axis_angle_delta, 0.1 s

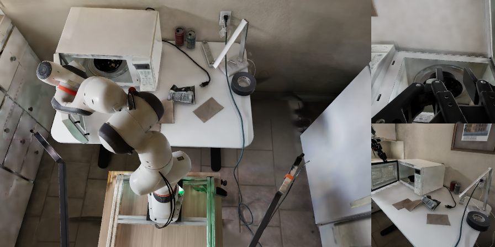R 443 414 327, 41 -7 -91, 1 100 -7, 33. Camera -294 -109 1428, 45 2 -89, 4 -100 0

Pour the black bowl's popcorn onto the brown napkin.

position: 4.2 -0.2 -1.1; rotation: 0.11 -0.99 0.04 14.6; gripper: 3.8
